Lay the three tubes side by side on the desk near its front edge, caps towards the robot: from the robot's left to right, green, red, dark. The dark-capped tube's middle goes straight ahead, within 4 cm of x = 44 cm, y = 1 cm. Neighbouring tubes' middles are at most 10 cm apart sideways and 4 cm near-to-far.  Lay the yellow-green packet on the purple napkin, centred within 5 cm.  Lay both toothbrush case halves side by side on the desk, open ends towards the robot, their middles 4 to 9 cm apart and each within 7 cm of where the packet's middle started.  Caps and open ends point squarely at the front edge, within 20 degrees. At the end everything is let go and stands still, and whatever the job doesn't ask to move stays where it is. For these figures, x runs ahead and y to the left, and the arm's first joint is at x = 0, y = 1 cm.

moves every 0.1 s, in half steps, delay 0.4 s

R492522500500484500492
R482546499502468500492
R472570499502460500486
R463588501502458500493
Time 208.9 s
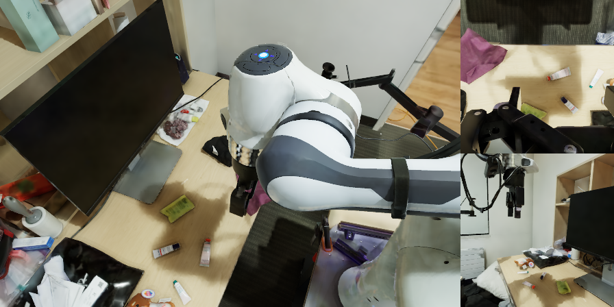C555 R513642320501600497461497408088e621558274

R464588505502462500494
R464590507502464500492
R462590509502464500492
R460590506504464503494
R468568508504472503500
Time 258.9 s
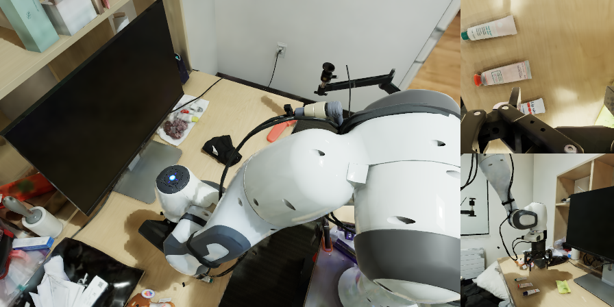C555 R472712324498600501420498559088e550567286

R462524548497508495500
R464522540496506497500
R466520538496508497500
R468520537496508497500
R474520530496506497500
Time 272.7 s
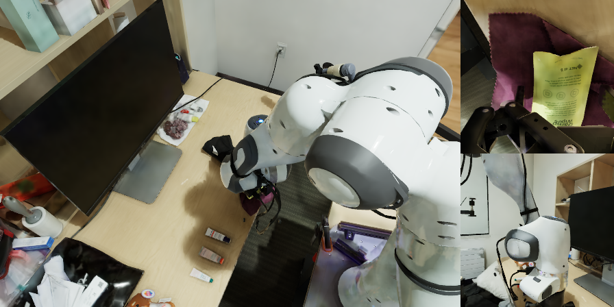C555 R524727371501600500436501576079e550571309

hold
hold
hold
hold
hold
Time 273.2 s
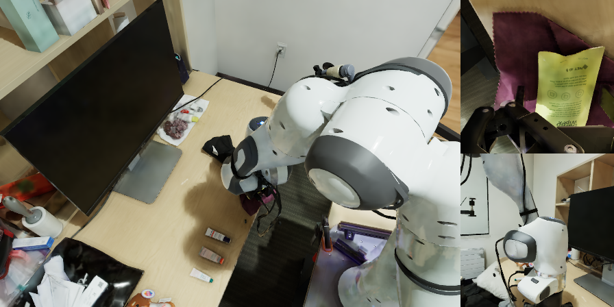C555 R524727371500600500435500576079e552569308

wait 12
R502474498
R502450498
R505410505498496500500
R507380503494492497500
R521378531491490496500
R531386559489488496500
R540424577491488494500
R541458592494488491500
R540486596494488489500
R532502576496488487500
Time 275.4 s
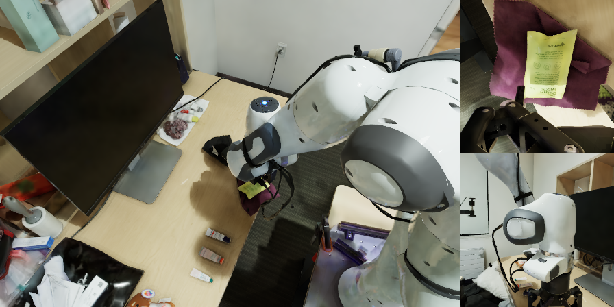C555 R525712376500600500431500572079e560564305

R531510579497488485500
R528514585494488487500
R528516595494488487500
R521516581494490489500
R522520584494490489500
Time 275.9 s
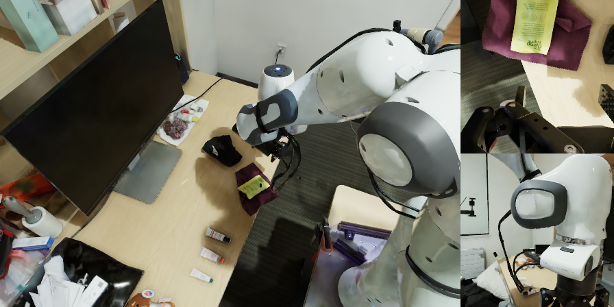C555 R532702391500600497427502568079e566562308

R520522585494490489500
R522524594494488489500
R517522579494492491500
R519530581494490491500
R518536583494490491500
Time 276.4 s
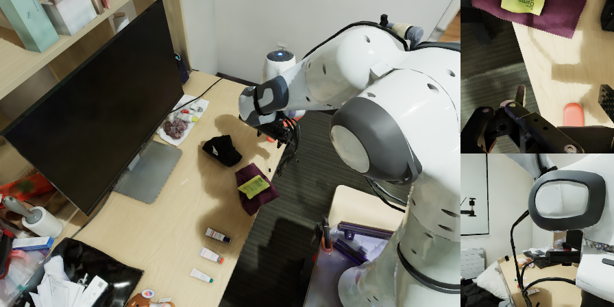C555 R537702404503600496422505563079e561567315

R521540592494488489500
R518538577494490491500
R514542574494492491500
R511542567493494493500
R508542563493494493500
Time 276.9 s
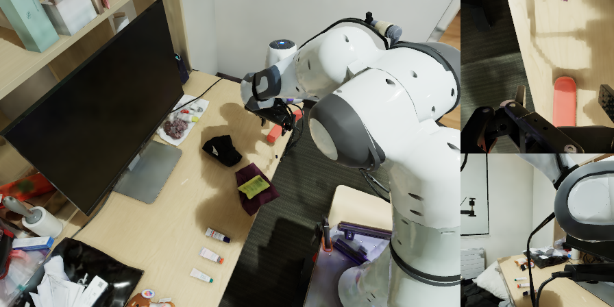C555 R543704420506600496419507558079e557574324

R507540556493496493500
R503536545495496493500
R501532537495498495500
R498530530495498495500
R497526526495498495500
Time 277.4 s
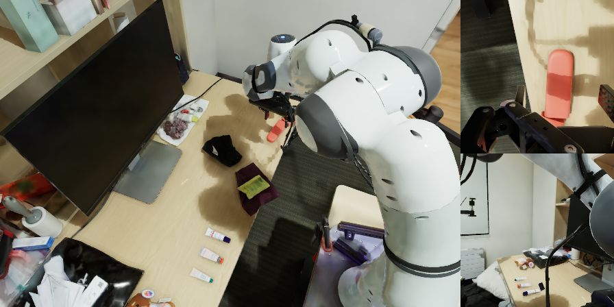C555 R547708430508600495417509555079e555581331

R497526524495498495500
R498526522495498495500
R500526522494498497500
R498526520494498497500
R497522514494498497500
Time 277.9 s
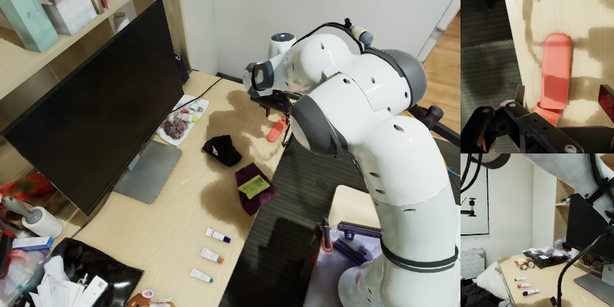C555 R549711436509599495417510554079e554586336

R496520509495498495500
R493518505495498495500
R491518502495498495500
R493518503495498495500
R495516503
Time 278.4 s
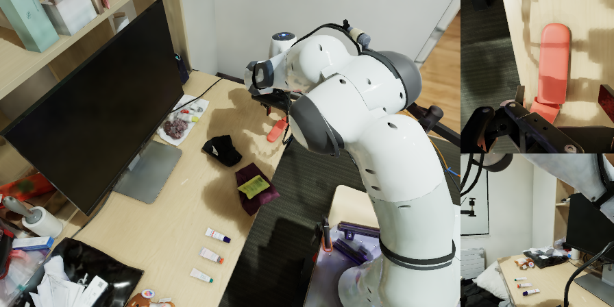C555 R550712439509599495417510554079e554588338

R497512504
R499506504
hold
R502496500
R504494499
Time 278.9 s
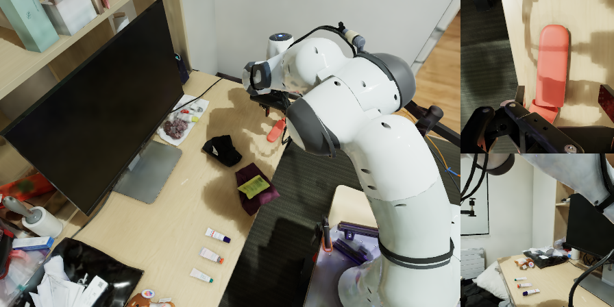C555 R549714439510599493416512553079e553591339

R504494499
R503494496
R501496496
R499496496
R499496496
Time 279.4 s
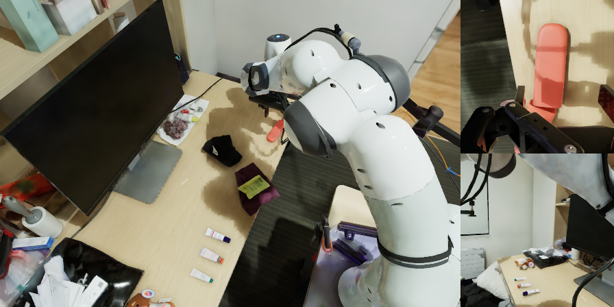C555 R549715440511599493416513552079e553592340

R499496496
R499496496
R499496496
R499496496
R499496496
